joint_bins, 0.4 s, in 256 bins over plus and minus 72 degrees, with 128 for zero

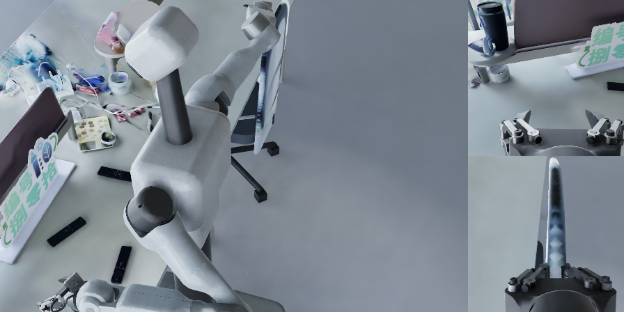R joints -4 -17 -75 42 144 -26 14, 34 -1058 248, 3 -63 -78, -100 -7 2, 17. L joints 116 -68 -71 -136 -24 34 31, 300 327 229, 78 -23 -58, -28 -96 0, 89. Camera -525 1119 1811, 22 -67 -71, -95 -31 0

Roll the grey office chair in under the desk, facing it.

128 128 129 129 128 129 130 0 128 128 128 128 128 128 128 255
